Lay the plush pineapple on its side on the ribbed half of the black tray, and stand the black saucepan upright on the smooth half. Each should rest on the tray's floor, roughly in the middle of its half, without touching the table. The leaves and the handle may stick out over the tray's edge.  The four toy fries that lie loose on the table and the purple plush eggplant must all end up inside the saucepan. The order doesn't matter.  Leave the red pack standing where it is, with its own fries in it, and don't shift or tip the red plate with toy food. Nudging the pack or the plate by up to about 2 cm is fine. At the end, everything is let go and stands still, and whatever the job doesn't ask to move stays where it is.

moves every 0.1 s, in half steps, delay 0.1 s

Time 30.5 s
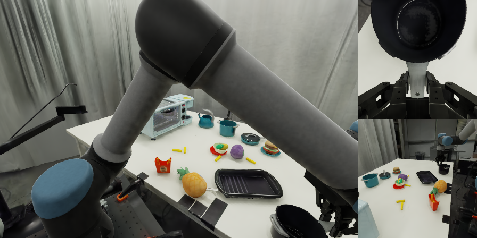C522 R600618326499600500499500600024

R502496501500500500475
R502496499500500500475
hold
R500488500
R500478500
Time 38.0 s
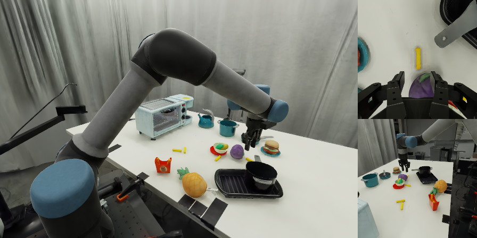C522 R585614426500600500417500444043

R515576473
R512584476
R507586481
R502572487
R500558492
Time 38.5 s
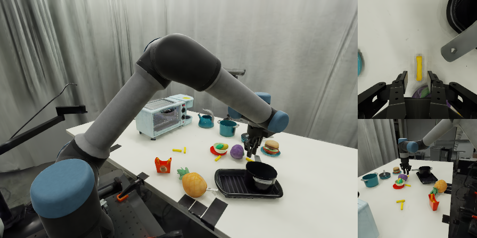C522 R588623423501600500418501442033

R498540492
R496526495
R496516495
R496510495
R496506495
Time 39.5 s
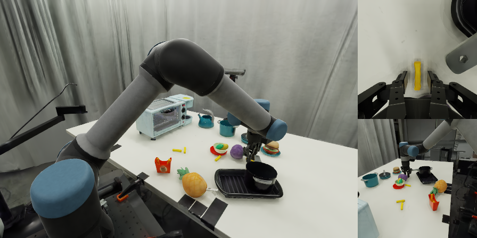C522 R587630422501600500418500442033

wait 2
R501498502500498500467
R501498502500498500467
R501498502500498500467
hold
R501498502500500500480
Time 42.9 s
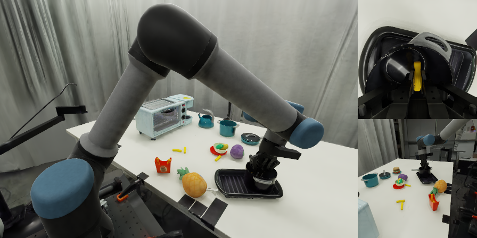C522 R573619379473596495405473484010

R495508497
R497506497
R498504499
R498504499
hold
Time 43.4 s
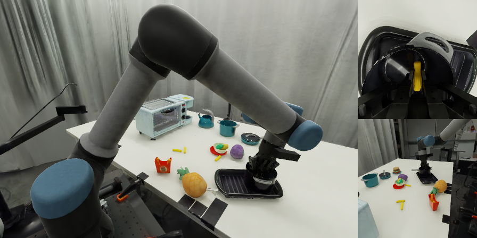C522 R572620379473596496405473485010

hold
hold
hold
hold
R500498500500500500514
R500498500500500500511
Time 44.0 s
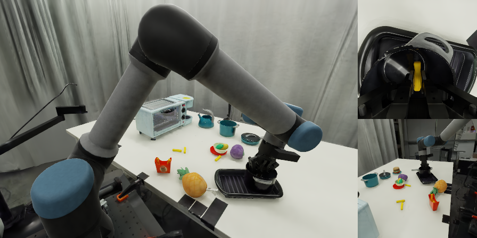C522 R572621379473596496405473485010

R500498500500500500511
R502498499500500500511
R504486501500500500505
R509474502
R511450501500496500500
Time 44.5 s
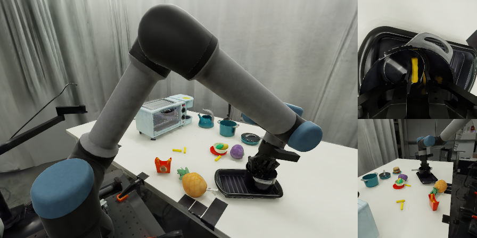C522 R572620379473596496405472485021

R511428503499494498500
R509396502499486496500
R505372503501480496500
R486376517500474494500
R468388533502472493500
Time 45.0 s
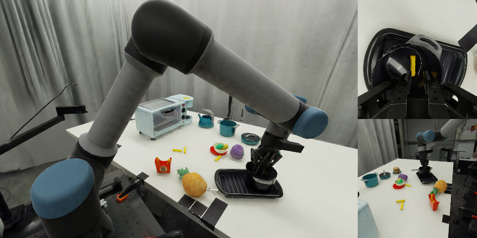C522 R573610379473596494406473481021

R431426562503464491500
R399462587503456489500
R369492608505446488500
R353510621506438486500
R340520629508432485500
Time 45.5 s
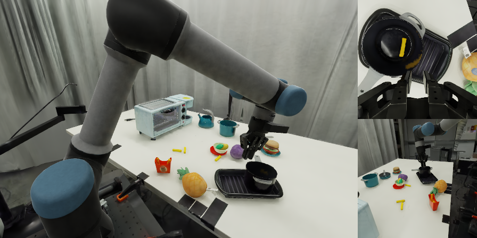C522 R562601388479597491410477462021

R335524633510428484500
R332526636510426484500
R332528636512426486500
R330528636512426486500
R330528636513426488500
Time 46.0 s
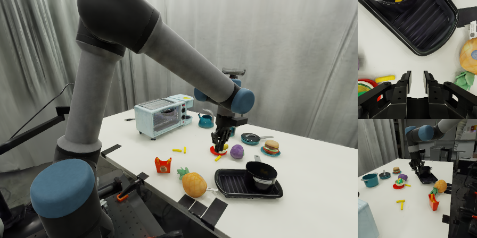C522 R541604406488599490426485434021

R330530638514428490500
R330530638514430492500
R332528636514436492500
R333528633513440494500
R347524623511450495500
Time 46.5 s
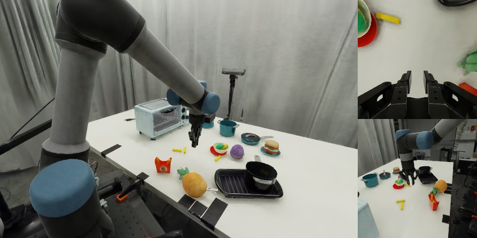C522 R514610429497600495457494410021

R360524611510458497500
R385520591508468498500
R407518572506476498500
R432514552504484499500
R449510538502490499500
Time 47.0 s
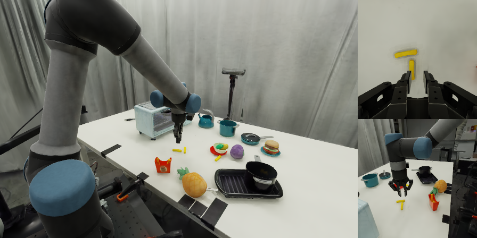C522 R494613444500600499476499403021

R468506524
R480504516
R491500511
R496500507
R498498507
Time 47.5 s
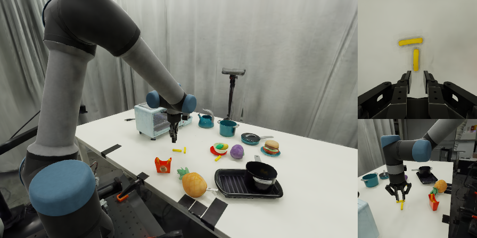C522 R489614448499600499479499402021

R499498504
R499498504
hold
hold
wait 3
R506512498500502500519
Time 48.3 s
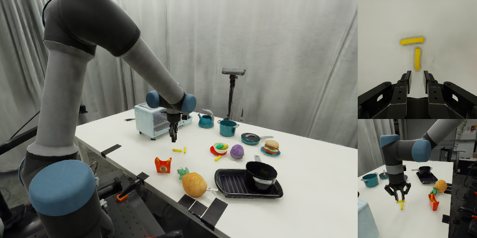C522 R489614449500600500480500402021

R511524497500502500519
R520550496500504500519
R527574492500504500519
R523582493500504500506
R517584493
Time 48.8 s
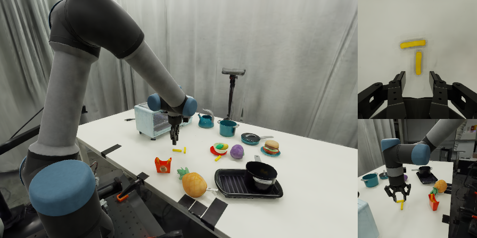C522 R491618449500600500479500402040

R508570493
R504556493
R502538493
R500524494
R500516494
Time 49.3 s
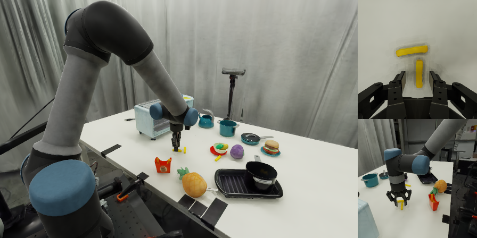C522 R493628448500600500478500402040

R498510494
R499506496
R499502496
hold
hold
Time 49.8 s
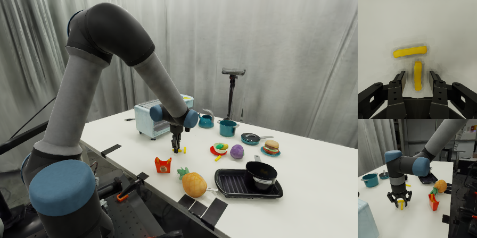C522 R493630448500600500478500403040

hold
hold
R501496502500500500460
R501496502500500500460
R501496502500500500460
R501496502
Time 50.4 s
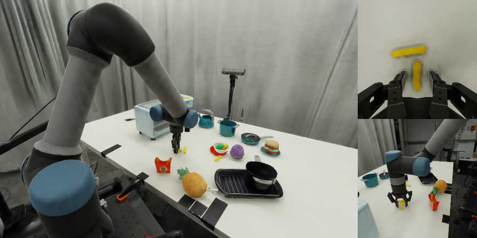C522 R493630447500600499478499403033

R503496503502500499473
R503498503502500499488
R503498503502500499490
R502498501500500500490
R501488502500500500490
R500476500
R505440496502506499490
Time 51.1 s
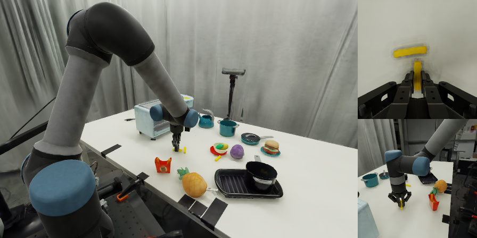C522 R493629448500600500478500403010

R508408491502512499490
R533382471504522499490
R557366454506530498490
R593384426507540496490
R621406403507546496490
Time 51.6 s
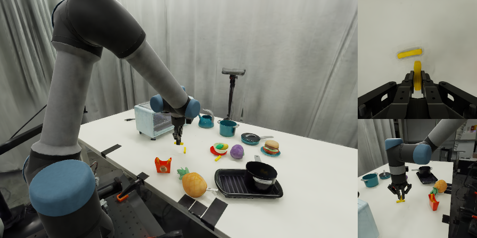C522 R496615445500600502470502405010

R642434387509552495490
R653454375509554495490
R657468370509558495490
R661476368509562495490
R662478366510564493490
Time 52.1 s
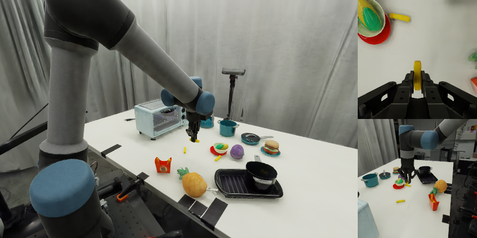C522 R515605432504600506449507414010

R664480365510566493490
R664480365510566491490
R664480365508566491490
R664480365507564489490
R665480367505564490490
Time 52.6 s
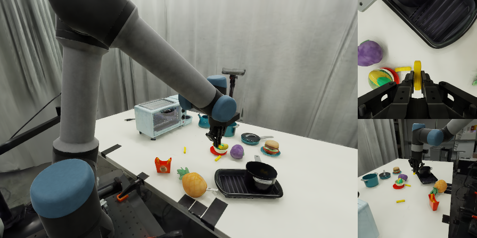C522 R543600410511599509422514439010

R667482367505560490490
R667484367505558490490
R656500374503552491490
R648516381504548493490
R614552406502540493490
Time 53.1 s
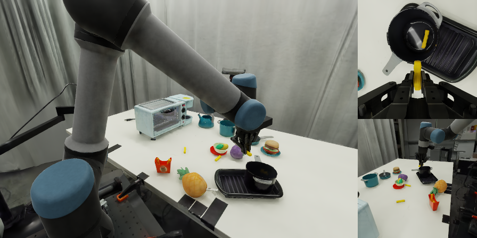C522 R567597391520598507408521466010

R585584429501534496490
R553604455501526496490
R529616472499522498490
R517608487499514498490
R510598493500510500490
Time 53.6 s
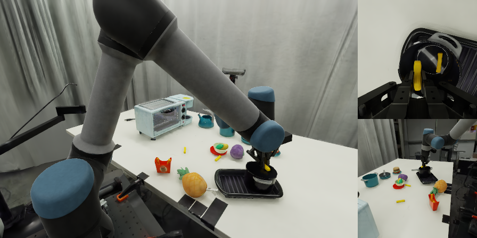C522 R580607381524597505405524482010

R507580496
R506564498
R501546498
R499532498
R497522497
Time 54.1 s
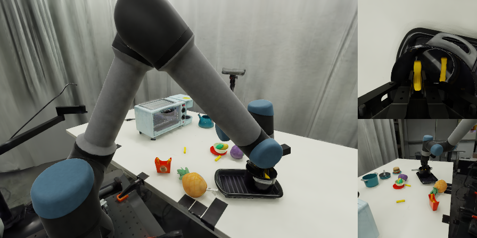C522 R582617381525597504404525485010

R495516497
R495514497
R495512497
R496512499
R496508499
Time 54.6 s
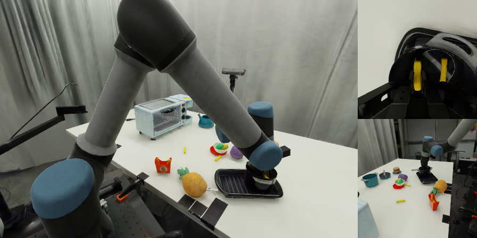C522 R582619381525597504404525485010

R498506499
hold
hold
hold
hold
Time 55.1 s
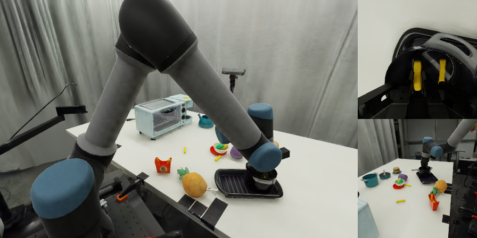C522 R582620380524597504404524485010

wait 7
R500496500500500500514
R500496500500500500511
R500496500500500500511
R500496500500500500511
R498486501500500500505
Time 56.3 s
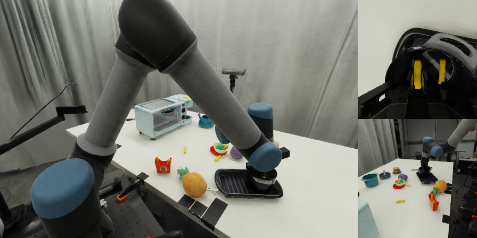C522 R582620380524597504404524485019

R494474500
R492452500
R492432500
R481404512499502502500
R470382524499504504500
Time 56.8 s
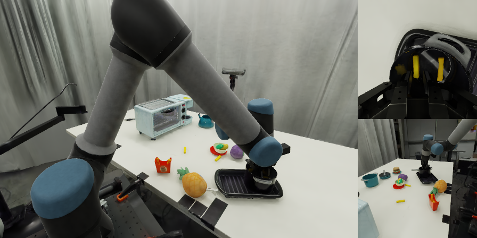C522 R581615380524597504404524485021

R441392553498506507500
R413410580498508509500
R388448607499510511500
R368480625500512513500
R355506637498512513500
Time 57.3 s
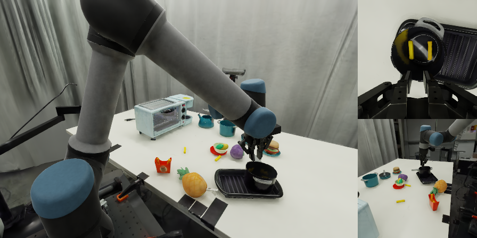C522 R572601389520598502403520488021

R346524642498514515500
R343532645498514515500
R339536646498514515500
R339538646499514517500
R339538646499514517500
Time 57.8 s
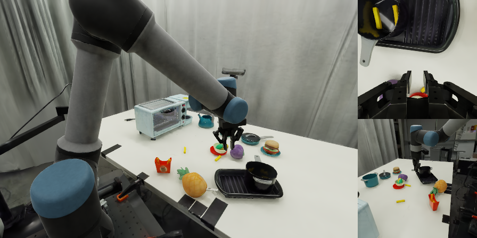C522 R550603410513599501401513495021

R339542646499514517500
R339542646499514517500
R342542643498514515500
R344540643500512513500
R359538630499510511500
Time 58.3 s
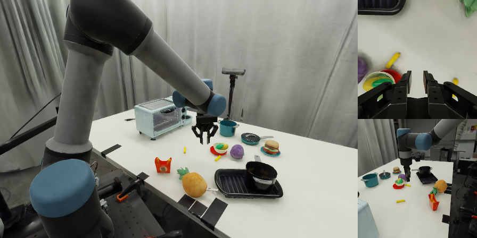C522 R526608432505600500400505502021

R372534617498508509500
R397530595500506508500
R417524577500504506500
R437520556
R454516541
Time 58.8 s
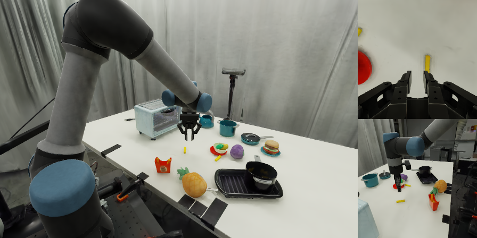C522 R509612448501600500400501506021

R468512526
R480510516
R488508510
R493508506
R497506503
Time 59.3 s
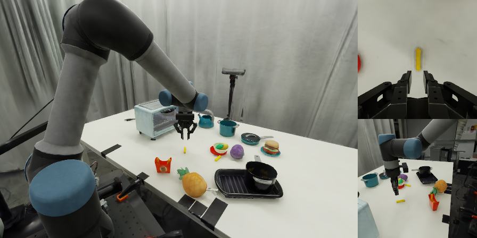C522 R505613452500600500400500507021

R498504501
hold
hold
hold
hold
R502512491500500500519
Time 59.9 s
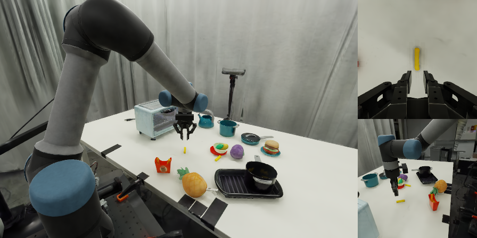C522 R504614452500600500400500507021

R500524487500500500519
R499550477500500500519
R500574471500502500519
R499582475500502500506
R501582481
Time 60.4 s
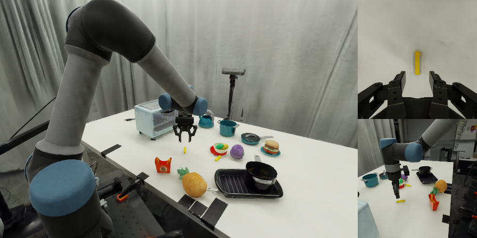C522 R504619450500600500400500507040

R500568487
R500556492
R500538494
R499524496
R499514496
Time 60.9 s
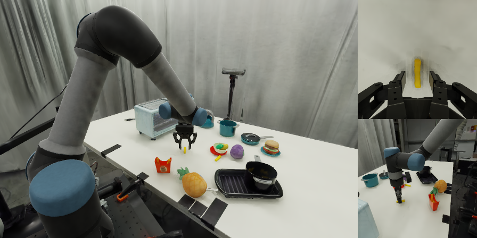C522 R504628449500600500400500507040

R499508496
R499504496
R499504498
hold
hold
hold
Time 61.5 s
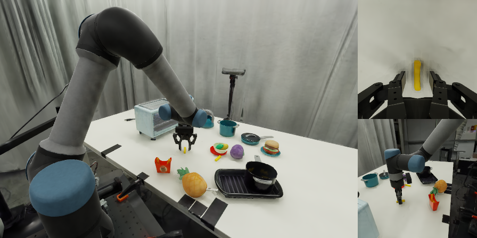C522 R504629449500600500400500508040

hold
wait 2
R500498500500500500460
R500498500500500500460
R500498500500500500460
hold
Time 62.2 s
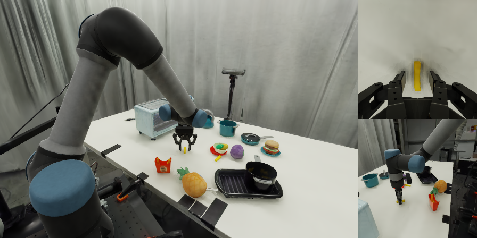C522 R504629448500600500400500508033

R500498500500500500473
R500498500500500500488
R500498500500500500490
R500498500500500500490
R500488500500500500490
R502478499
R517464487
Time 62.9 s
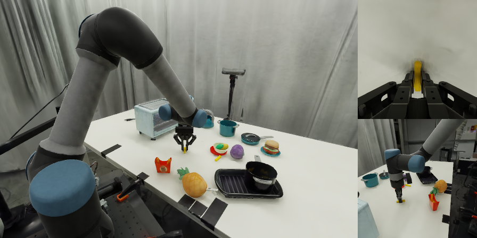C522 R504629448500600500400500508010

R533452471500498500490
R564440443500496500490
R591432419501494502490
R615426395501492502490
R629424378501490504490
